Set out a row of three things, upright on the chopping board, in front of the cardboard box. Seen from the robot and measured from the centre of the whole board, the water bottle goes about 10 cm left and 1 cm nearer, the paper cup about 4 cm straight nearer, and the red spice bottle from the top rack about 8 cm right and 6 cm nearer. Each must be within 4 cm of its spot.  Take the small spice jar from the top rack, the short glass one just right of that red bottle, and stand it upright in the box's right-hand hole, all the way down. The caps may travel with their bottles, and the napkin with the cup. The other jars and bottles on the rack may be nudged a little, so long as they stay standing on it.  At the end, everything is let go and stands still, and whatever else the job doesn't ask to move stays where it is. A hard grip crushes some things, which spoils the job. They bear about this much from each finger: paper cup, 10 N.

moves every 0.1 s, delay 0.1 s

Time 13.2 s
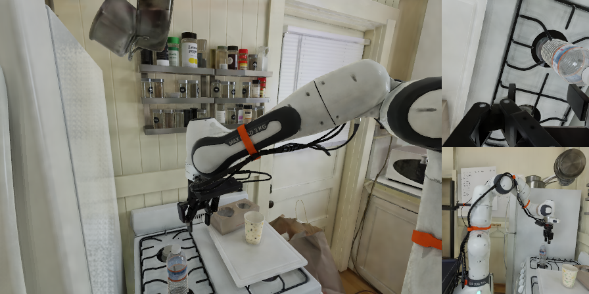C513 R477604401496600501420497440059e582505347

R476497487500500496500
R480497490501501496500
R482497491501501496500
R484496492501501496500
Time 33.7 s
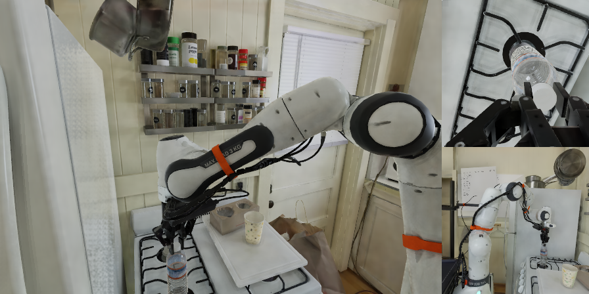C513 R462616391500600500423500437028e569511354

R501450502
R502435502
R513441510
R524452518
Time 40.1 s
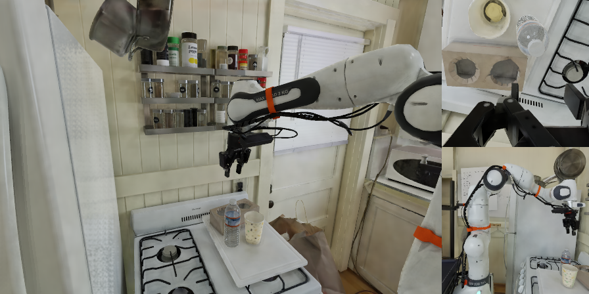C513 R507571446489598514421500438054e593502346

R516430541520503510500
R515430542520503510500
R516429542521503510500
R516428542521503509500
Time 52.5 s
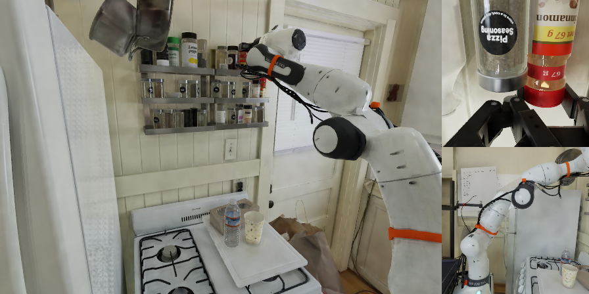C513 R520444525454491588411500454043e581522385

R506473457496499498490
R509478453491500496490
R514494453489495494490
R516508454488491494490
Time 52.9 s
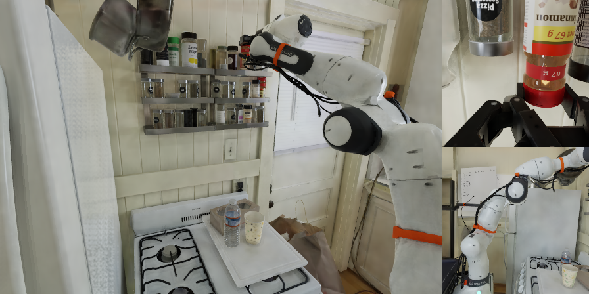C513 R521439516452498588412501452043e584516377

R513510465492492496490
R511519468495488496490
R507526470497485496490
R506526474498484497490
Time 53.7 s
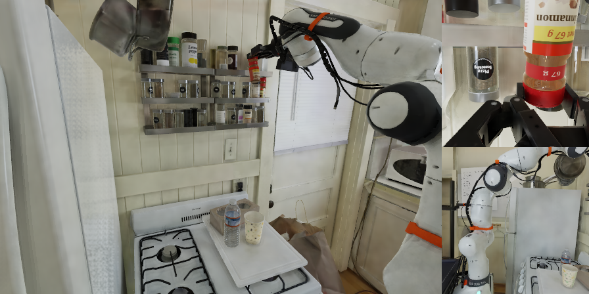C513 R527458503431518570429500429043e596504358

R512524475501486499490
R513527476501486499490
R512518482502490500490
R513518484502491501490
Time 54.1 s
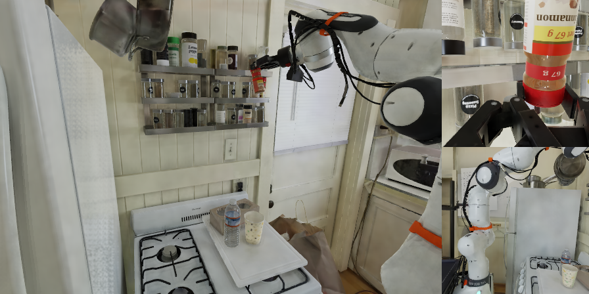C513 R529471496421523556442499419043e599502352

R512520483503492501490
R512525482503491502490
R511517486503494502490
R512518487504495503490
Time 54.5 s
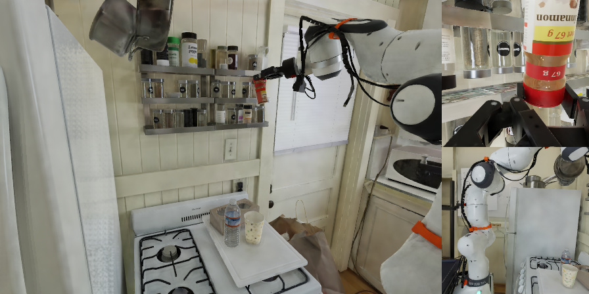C513 R532482491415524547451497413043e601502348

R512520487504495503490
R512525485504494504490
R511518489504496503490
R512519490505497504490
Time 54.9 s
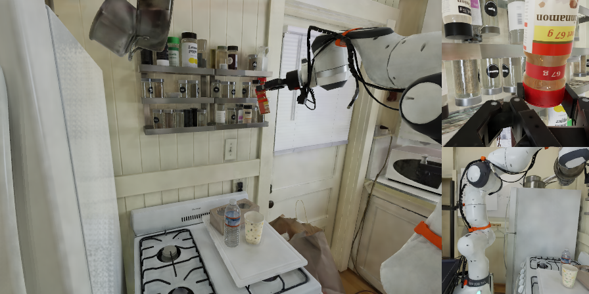C513 R534493487411523539459496409043e603501344

R511520489505497504490
R511525488505497505490
R511518491505498504490
R511519491505498504490
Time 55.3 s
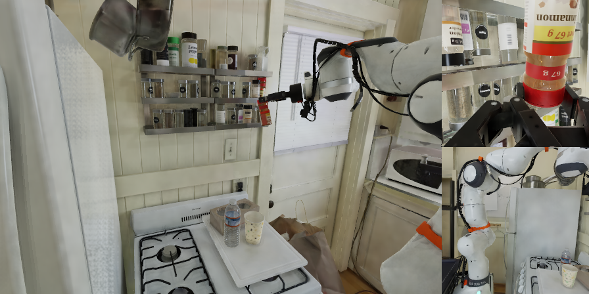C513 R536505482408520534464496407043e604501341

R511520491505498504490
R511524490505497504490
R510517494505498504490
R511518495504498504490
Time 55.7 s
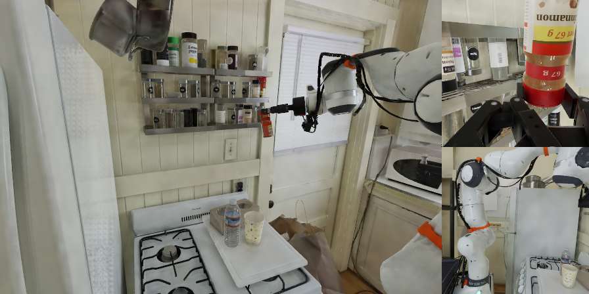C513 R538516478406517529470496405043e606501339

R511520494505498504490
R512524493505497504490
R511517497505499503490
R511519498504499503490
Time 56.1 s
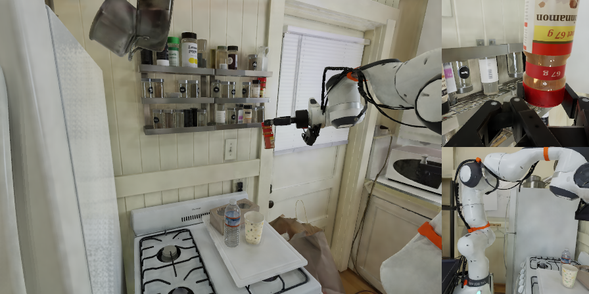C513 R540527473404514524475495403043e606501339

R511521498504498504490
R511526497504497504490
R511520502504499503490
R511523504504499503490
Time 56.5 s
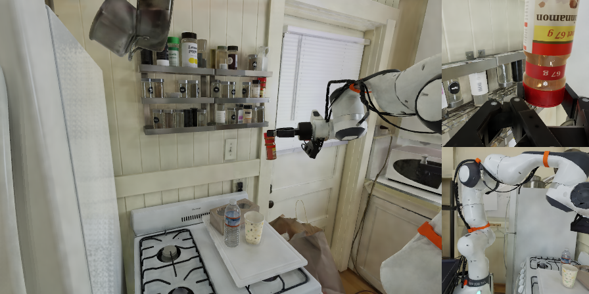C513 R542538468402510519481495402043e607501339

R510525504505498503490
R511530503505497503490
R510524507504499503490
R511526508504499503490
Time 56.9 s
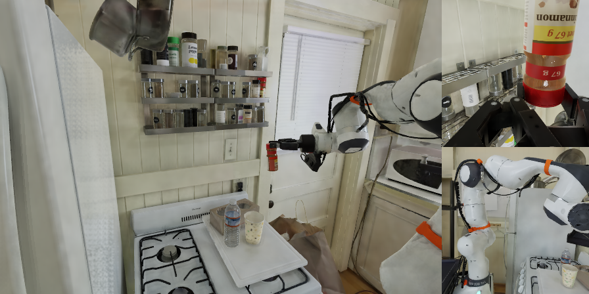C513 R545548463401507514486496401043e607501342

R511527507504498502490
R512532505504497502490
R511526508504498501490
R511530507503498501490
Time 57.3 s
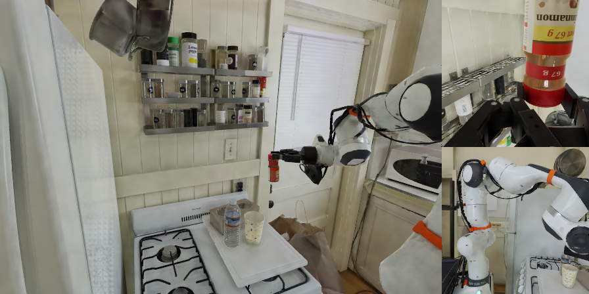C513 R547559460400502509491496400043e607502347

R511533506503497501490
R512538504504496501490
R511532506504497500490
R510536507503497499490
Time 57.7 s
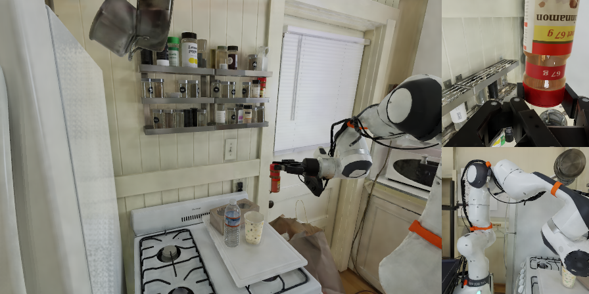C513 R548569457400498505495497400043e607503354

R509539506503496498490
R509544505503496498490
R509537507503497497490
R507540508503497497490
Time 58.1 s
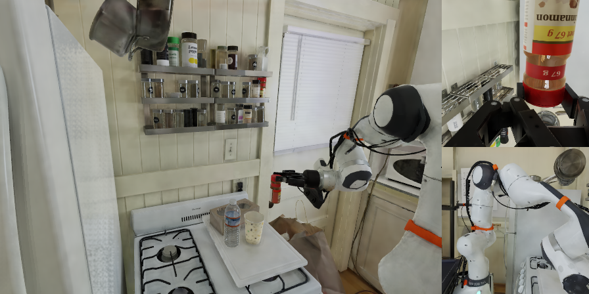C513 R550580454400495502498497400043e606505362

R505542509503497497490
R504547509503497497490
R504540511503498497490
R503542512503498497490
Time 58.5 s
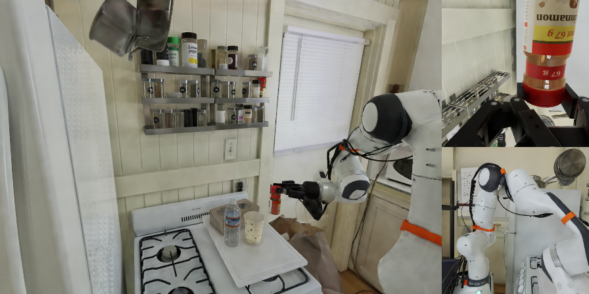C513 R550591452400494501500497400043e605509370

R501544514503498496490
R500546515503498496490
R499540517503498497490
R499537518503498497490
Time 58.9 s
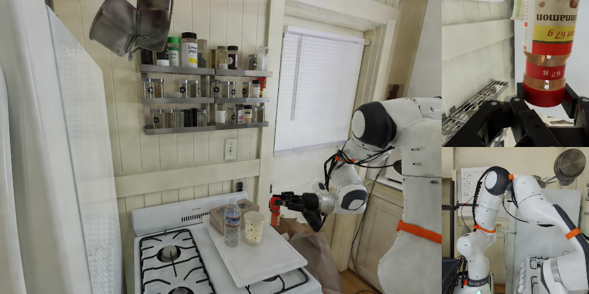C513 R549603450400495500500497400043e604513378

R500533519503499497490
R501529520503499497490
R501525521503499498490
R501521521503500498490
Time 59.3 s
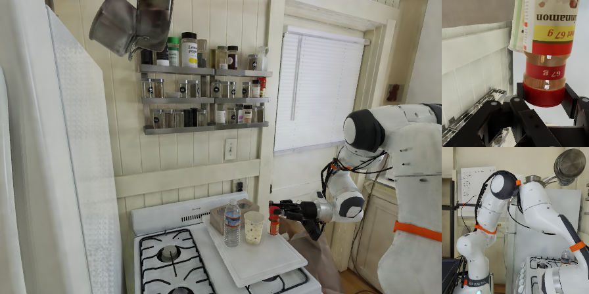C513 R549612450400495499501497400043e603517384

R501518521503500498490
R501515521503500498490
R501514521503500498490
R501513521503500498490
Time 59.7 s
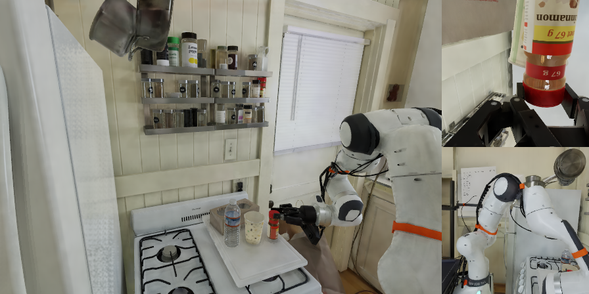C513 R549617450400496499501497400043e602520387

R501514521503500498490
R501512521503500498490
R501509521503500499490
R501507521503500499490
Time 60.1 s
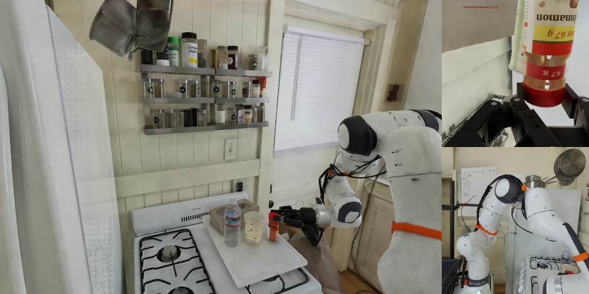C513 R549619450400496499502497400043e602521389

R501505521503500498490
R501505521503501498490
R501504520503501498490
R501505518503501498490
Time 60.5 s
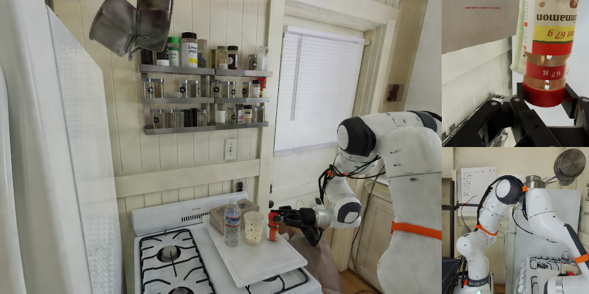C513 R549619451400495498502498400043e602522390

R500506514502500498520
R500505509501500498520
R499504504500500498520
R500504501500500499513
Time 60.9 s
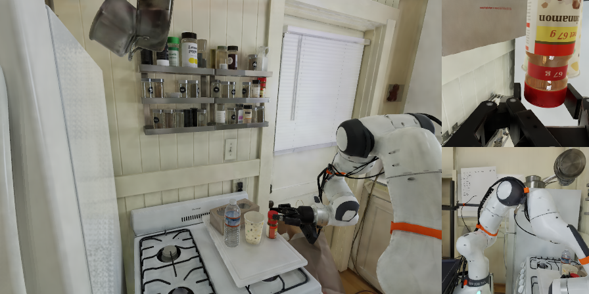C513 R549620455400496498501500400054e603523391

R500502499
hold
hold
hold
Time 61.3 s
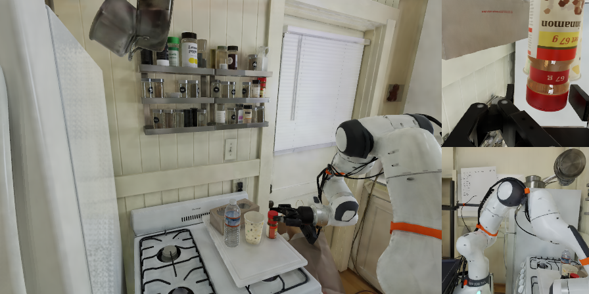C513 R549621455400497499501500400063e603523391

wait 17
R500483499
R500467499
R499445502500502499500
R499428505498504499500
R498419511497508498493
R497417516497512498493
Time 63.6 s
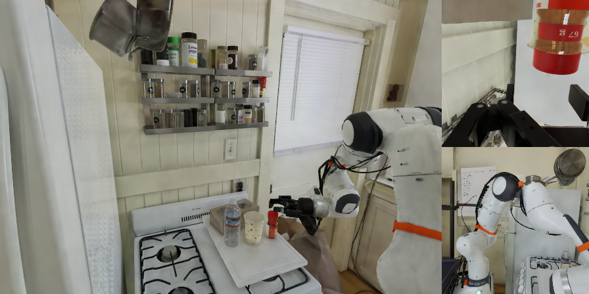C513 R548608457400496500500502400062e603517384

R495419519496516498495
R492421519496517498500
R491423519495517499500
R490423519495517500500
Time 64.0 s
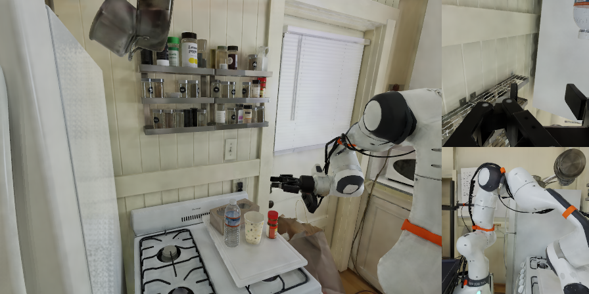C513 R548585465401499514486502401056e605507365

R491424520496518500500
R491424521496518500500
R492425521496518500500
R492424521496517501500
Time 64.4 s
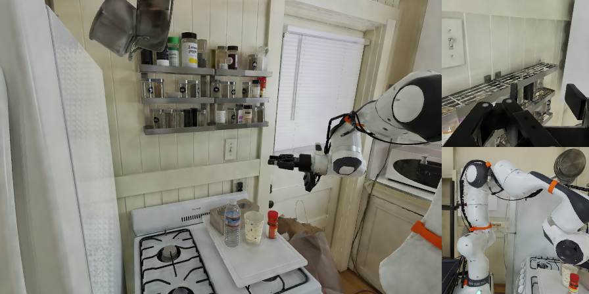C513 R546563472405501532468502405056e606502348

R492424522496517501500
R492423525496517501500
R491423527496517501500
R490423529497517502500
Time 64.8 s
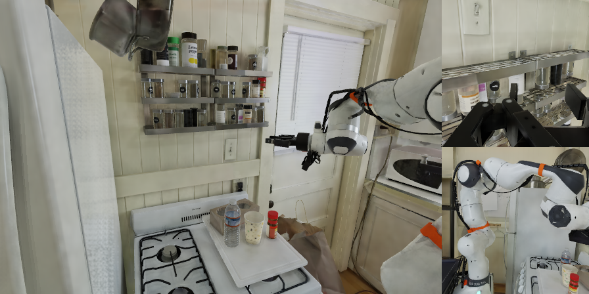C513 R545541478413503549451501413056e607501334

R489423530497517502500
R489424532497517502500
R489424533497516502500
R489424534497516502500
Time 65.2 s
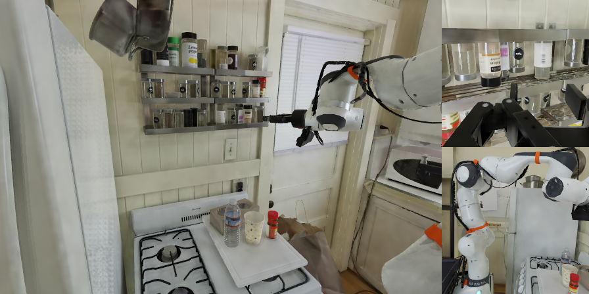C513 R543519485424505565435501424056e606501329

R489426535497516501500
R488427538497516501500
R486428541497515501500
R485429544497515501500
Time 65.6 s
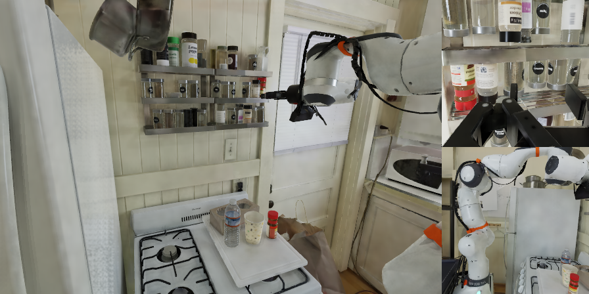C513 R543496491437506577423501436056e603501331

R486433545497515502500
R488451539498511503500
R490457537498510503500
R494468533498508503500
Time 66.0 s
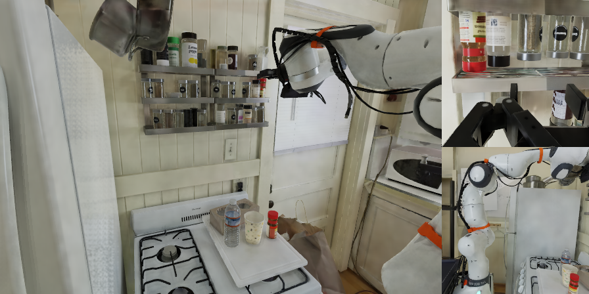C513 R539476497449508585414503448056e599501339

R495464532498508503500
R495467529498507503500
R494462530498508503500
R495468529498507503500
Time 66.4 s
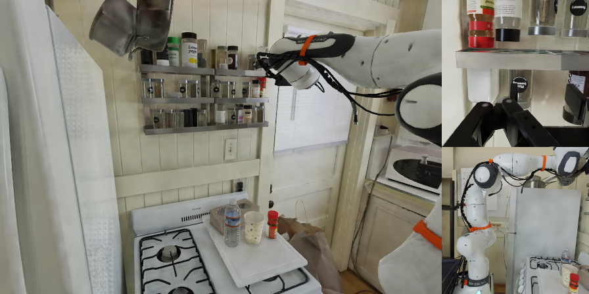C513 R538465502456508590410504456056e597501345

R496464531497508503500
R497461533496509503500
R499471529496507503500
R502483525496505503500
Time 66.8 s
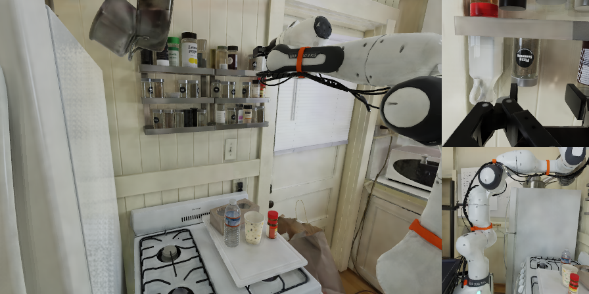C513 R536454506464507593407504463056e596503352

R502496522496502503500
R501503519496501502500
R500506516496501502500
R499507514496501502500
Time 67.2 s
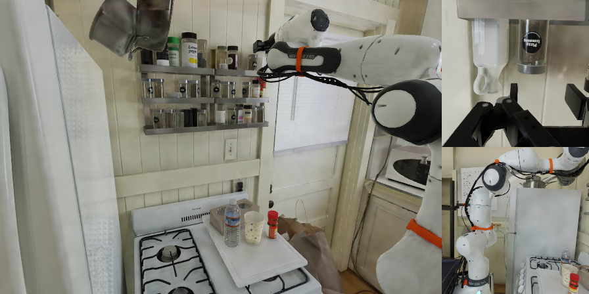C513 R537450509466507594406502466056e596504357

R499504511497501501500
R498500506
R498498502
R499497499
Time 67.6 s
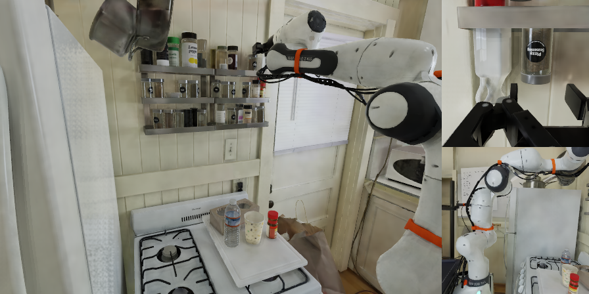C513 R537452512467510594406500466056e596505360

R500499498
hold
R501502499
R501502499
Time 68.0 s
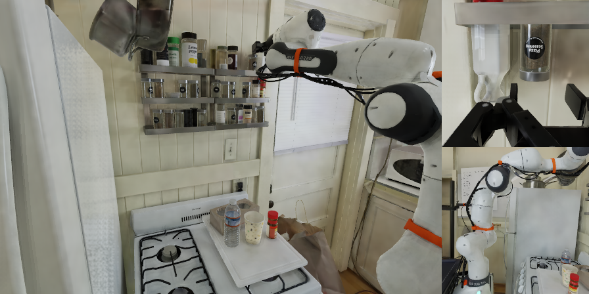C513 R536451512466509594406500466056e595505361

R501502499
R501502499
R501502499
R501502499
R501502499
R501502499
R501502499
R501501499
hold
R501500498
R501500498
R497499508
R493498519501500501500
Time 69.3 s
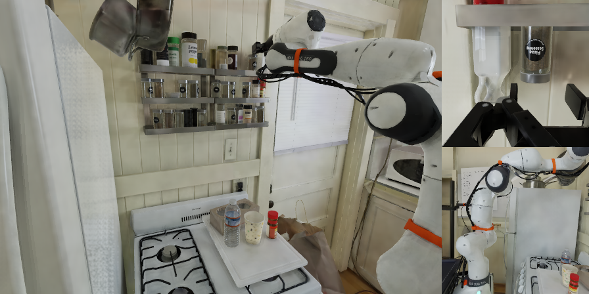C513 R537451512467510594406501466056e595505361

R490498528
R488497534
R490495532
R491493530
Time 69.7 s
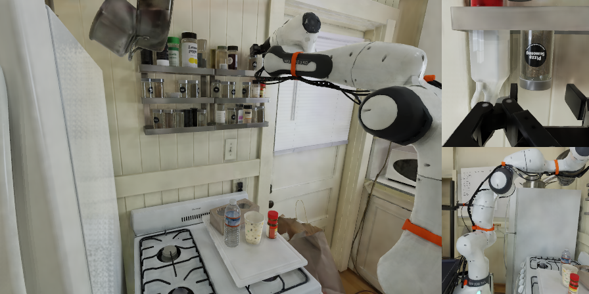C513 R535453516467510594406501467056e594507366

R492492527
R493491523
R494492521
R496493518
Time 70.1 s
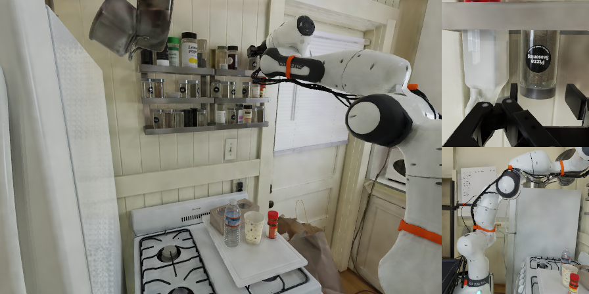C513 R532453522467510594406501467056e592511373

R497493517
R497494517
R497494517
R497495515
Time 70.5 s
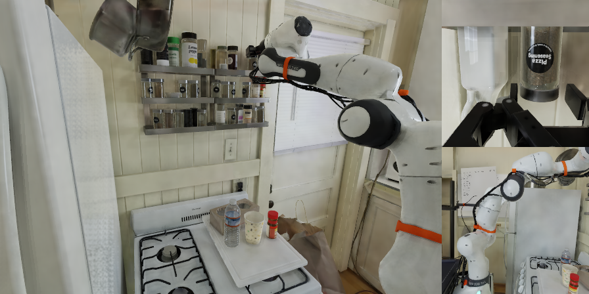C513 R531452524467510594406501467056e590514378

R498496513
R499496510
R500496508
R501497507
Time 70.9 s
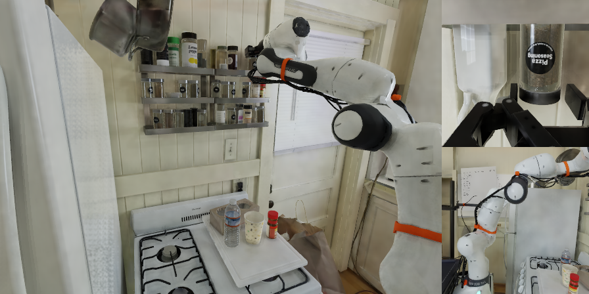C513 R531452526467510594406500467056e589517381

R501497506
R501496505
R502494503
R502493500
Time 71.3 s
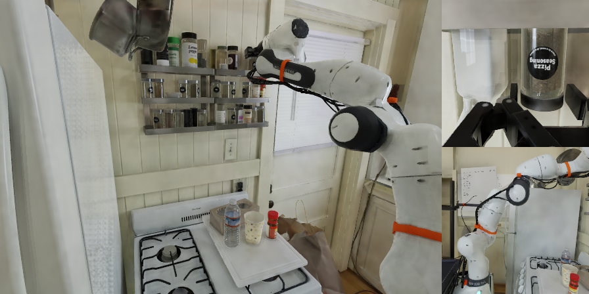C513 R530452528467510594406499467056e588518383

R501494498
R500496498
R500499498
hold
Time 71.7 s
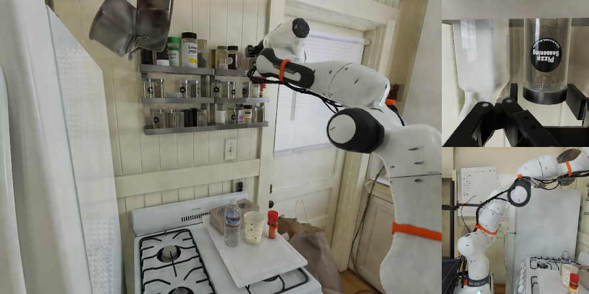C513 R531450528467508594406500467056e588519384

R500502500
R500502500
R500502500
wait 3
R500501499499500500460
R500501499499500500460
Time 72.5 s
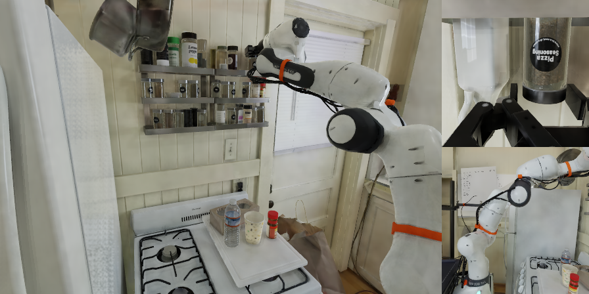C513 R531451528467508594406500467054e588519384

R500501499500500500460
R500500499500500500460
R500500499500500500460
R500500499500500500460
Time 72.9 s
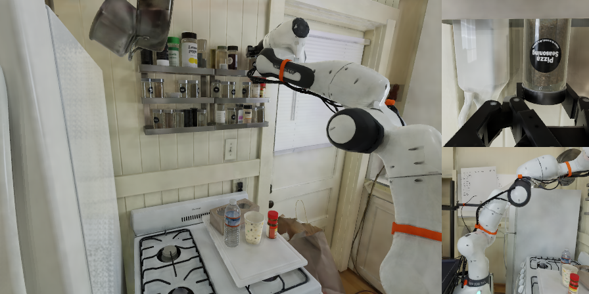C513 R531451528467509594406500467044e588519384

hold
hold
hold
hold
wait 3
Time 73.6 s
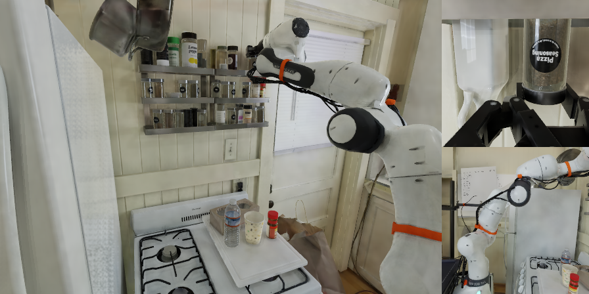C513 R531451528467509594406500467044e588519384

hold
hold
R502493499502500501490
R502485496505500502490
R503477494507500503490
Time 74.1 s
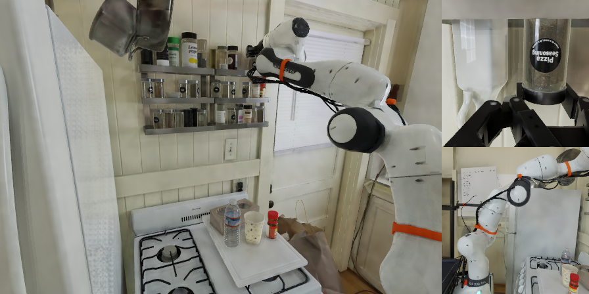C513 R531450528467508594406500466044e588519384

R503472491508500503490
R508475481503500501490
R512478470499500500490
R516486460494499498490
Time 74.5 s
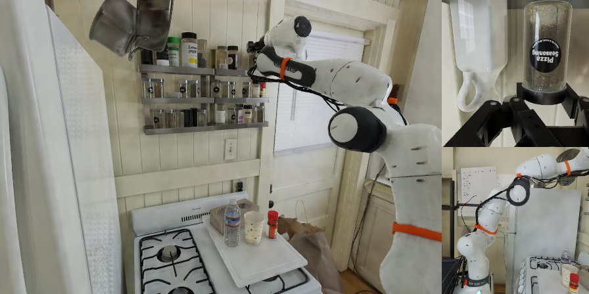C513 R531445525466503594406501466044e589517382

R517494452489497497490
R513501458489497496490
R510517462491490495490
R507531467493484495490
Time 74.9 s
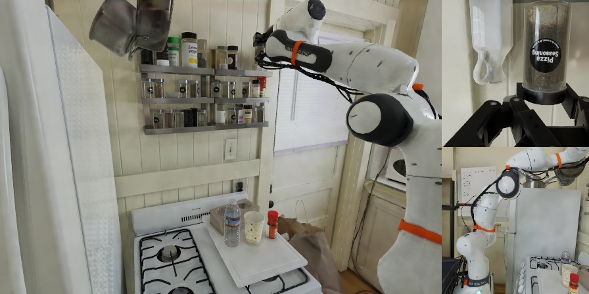C513 R537441515464510593407500464044e593510371

R506533477495485496490
R508536478496484496490
R506537476497481497490
R504528479498484497490
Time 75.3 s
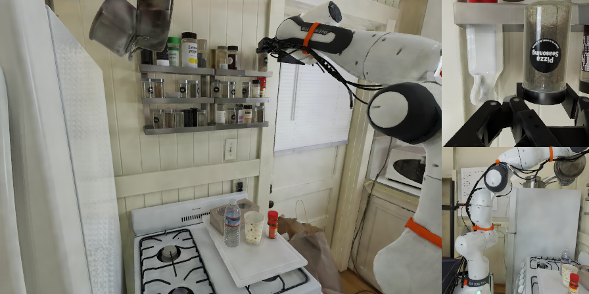C513 R539451509449517585414499449044e597505360

R505527477499482497490
R504528475499479497490
R503520478500482498490
R505522479501482498490
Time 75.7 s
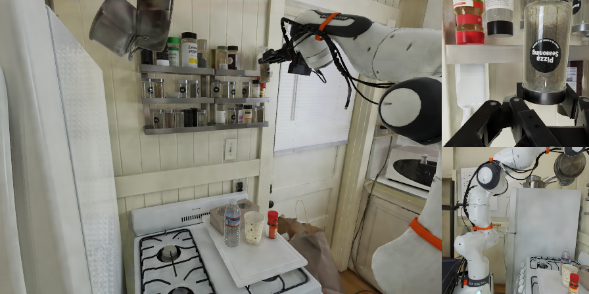C513 R540463504435521573425499434044e598503353

R502525479501481499490
R499523480501482499490
R499526482501482500490
R496528483501482501490
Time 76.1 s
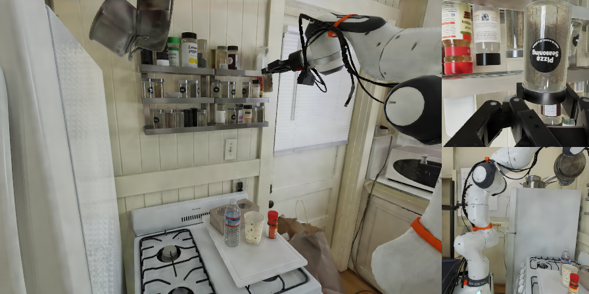C513 R542474499424524561437499422044e600502349

R494531483502481501490
R495519487502485501490
R494519489503486502490
R491520490503486502490
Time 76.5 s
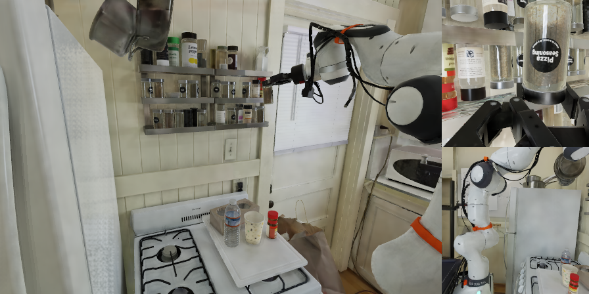C513 R542487496416525548450497413043e601502349

R489527490503485503490
R491521494503487503490
R490522496504488504490
R489524498504487504490
